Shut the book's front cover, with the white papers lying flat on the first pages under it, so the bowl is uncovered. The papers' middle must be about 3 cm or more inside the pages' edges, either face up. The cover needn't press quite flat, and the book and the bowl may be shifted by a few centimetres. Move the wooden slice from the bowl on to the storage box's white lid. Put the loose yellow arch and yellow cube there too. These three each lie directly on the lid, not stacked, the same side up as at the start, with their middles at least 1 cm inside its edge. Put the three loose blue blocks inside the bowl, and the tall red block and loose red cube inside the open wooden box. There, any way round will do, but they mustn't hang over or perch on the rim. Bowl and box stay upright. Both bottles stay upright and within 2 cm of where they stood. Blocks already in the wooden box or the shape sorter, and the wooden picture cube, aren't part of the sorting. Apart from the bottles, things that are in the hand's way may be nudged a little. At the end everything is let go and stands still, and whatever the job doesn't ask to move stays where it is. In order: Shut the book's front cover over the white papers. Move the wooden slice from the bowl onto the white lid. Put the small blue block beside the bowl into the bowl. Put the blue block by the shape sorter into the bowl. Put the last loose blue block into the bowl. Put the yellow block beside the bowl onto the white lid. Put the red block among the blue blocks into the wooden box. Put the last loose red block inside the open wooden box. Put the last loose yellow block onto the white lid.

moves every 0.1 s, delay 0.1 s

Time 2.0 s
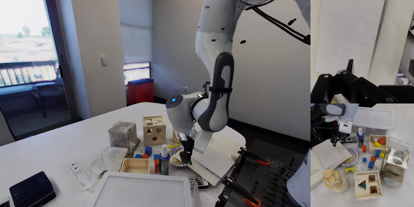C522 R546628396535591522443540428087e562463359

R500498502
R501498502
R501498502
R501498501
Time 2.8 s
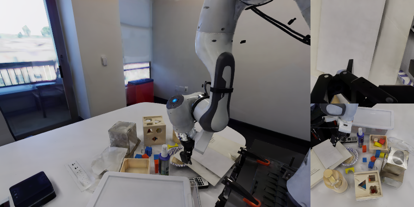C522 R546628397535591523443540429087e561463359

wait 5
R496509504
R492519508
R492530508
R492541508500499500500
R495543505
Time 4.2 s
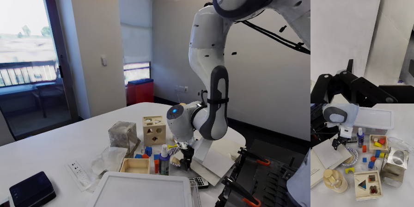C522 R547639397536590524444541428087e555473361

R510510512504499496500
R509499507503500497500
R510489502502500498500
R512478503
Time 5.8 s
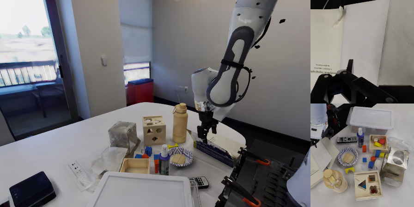C522 R569608408522597494428512432088e591448362

R531477524482503513500
R528485532482502515500
R525492537483501517500
R521502541483501519500
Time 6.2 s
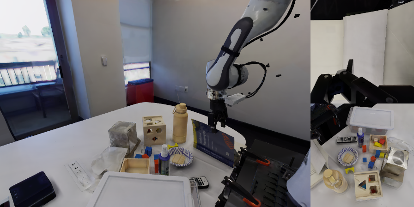C522 R581602417510597478425493435088e601447364

R518511543484501520500
R515522542484501522500
R512530540485501523500
R509537537485501523500
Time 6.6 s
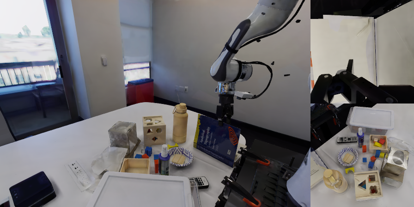C522 R593605429492593465427470439088e610454374

R506541536486502524500
R503544534487502523500
R501544532488502523500
R498542528489502521500
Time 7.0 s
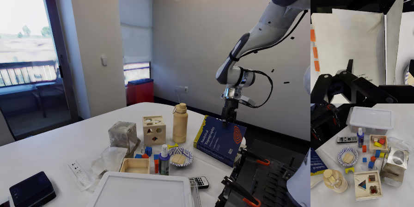C522 R599614435478587456431454444088e618465386

R496538526490502520500
R494533522493502518500
R492528520495502516500
R489518512496502513500
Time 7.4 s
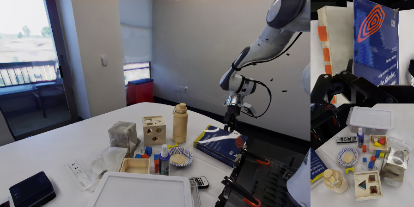C522 R604625439468580449436442450088e624479394

R487509505498501511500
R485503503498501509500
R484499503499501509500
R484498504499501508500
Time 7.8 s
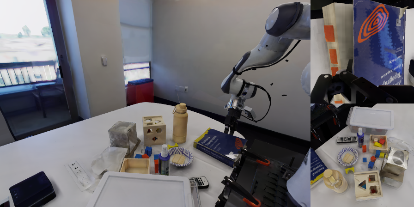C522 R604627439466579449437441450088e626483396

R484498504499501508500
R485498503499501508500
R485498503499501508500
R489500503499501507500
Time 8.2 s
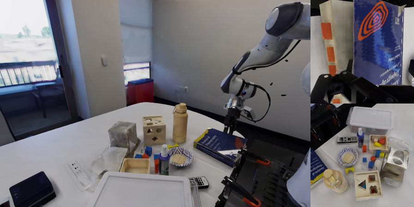C522 R601626440463577448439438451087e626484396

R493502503499501505500
R497503502
R499502501
hold
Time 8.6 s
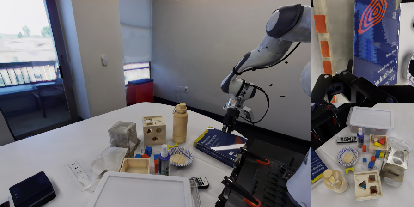C522 R600627440460575448441435452087e627485396

hold
hold
hold
hold
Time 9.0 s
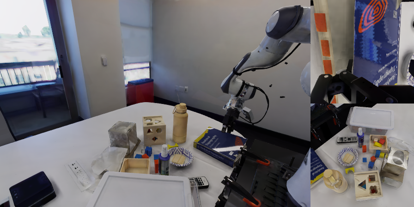C522 R600627441459575448441435452087e628485396

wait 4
R509497505
R516496511
R517482509500501498500
R516470505501502496500
R490473495501509488500
R465478486502517480500
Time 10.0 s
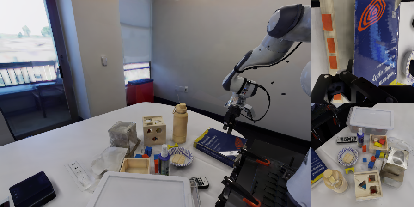C522 R602621444460577451436438455087e624481395

R443487476503523475500
R431493467504525472500
R430495461506527472500
R435495459507529472500
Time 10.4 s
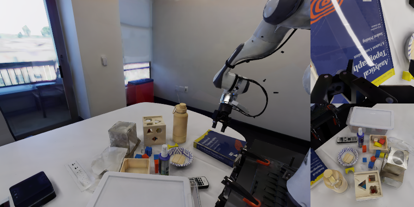C522 R582620439468586459417454469087e614472390

R441494460508531474500
R445493462509532475500
R447493464511533477500
R446493466512533478500
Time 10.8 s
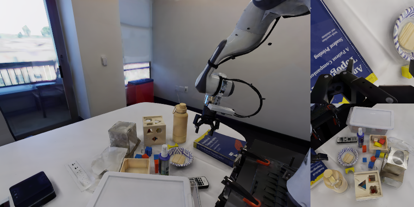C522 R557621427482595475402481499087e593463381

R444493468513534481500
R443493469514534482500
R445497475514531485500
R448500481514529487500
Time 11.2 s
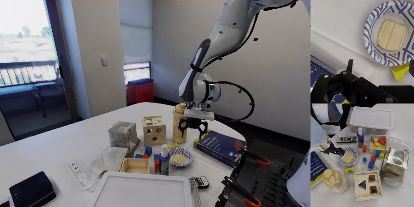C522 R538620417494599490404497529087e575461369

R462511491512522491500
R475523500510516493500
R491528507507510496500
R502529512505506497500
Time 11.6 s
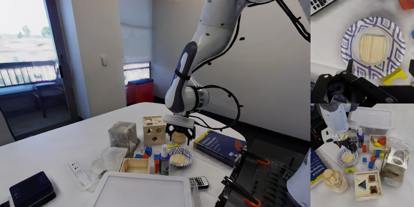C522 R528623412499600497410500543087e563463361

R507522511504503498500
R508513507503502499500
R504507505
R501503504
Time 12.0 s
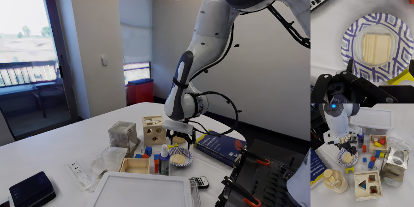C522 R530627412501600498410502544087e561467362

R501502504
R501502504
R501502504
R501502504
R501503503
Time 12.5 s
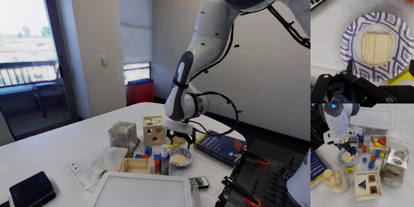C522 R530627413500600499411501545087e560467362

R501503501
R501502500
hold
hold
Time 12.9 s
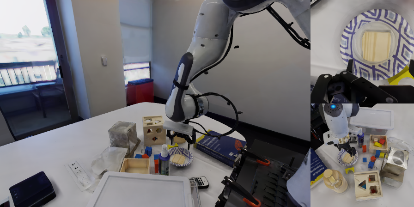C522 R531628414501600500411500545087e560467362

hold
hold
R494510502500502500486
R489522506500503500486
R489534507500503500489
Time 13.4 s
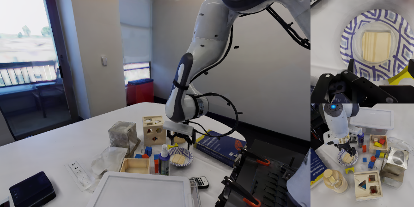C522 R530630414501600500412500547074e559470364

R490545508
R495544506
R498540504
R498533503
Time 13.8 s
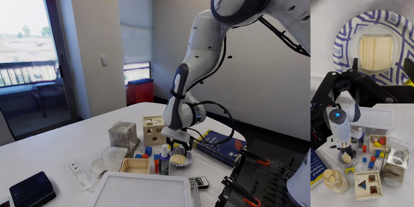C522 R530641414501600500412501548074e556477367

R496526504
R495520504
R495517504
R498512501
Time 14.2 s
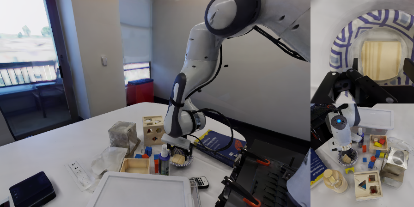C522 R530647413501600500413501549074e554483370

R500508499
R500505500
R499502501
R499501501
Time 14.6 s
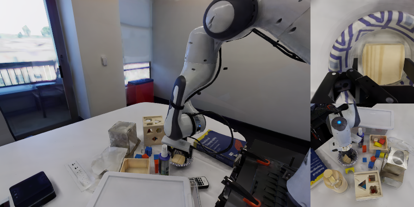C522 R530648413501600501413501549074e554484370

hold
hold
hold
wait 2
R499501502
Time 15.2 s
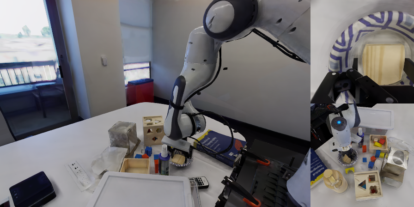C522 R530648413501600500413500549074e554484371

R499501501
hold
hold
hold
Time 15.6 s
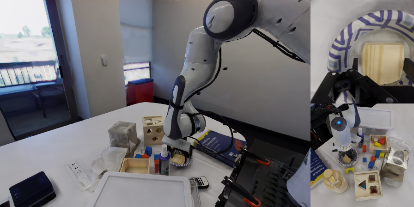C522 R530648413501600500412500548074e554484371

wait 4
R500500500500500500460
R500499500500500500460
R500500500500500500460
R500500500500500500460
